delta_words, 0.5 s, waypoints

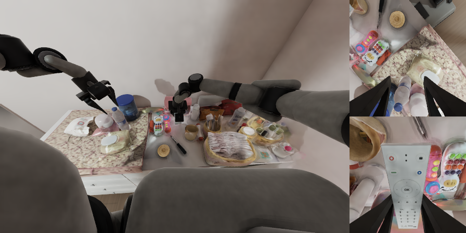R 18 445 446, -1 99 14, -100 0 -7, 37. L -253 270 308, 30 95 -5, -61 14 -78, 47. Base. Camera 604, 0 72 70, 100 -1 0

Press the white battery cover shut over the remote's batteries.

R right 9 down 101 away 36 close 37 L right 0 tipright 1 open 1 B500500501
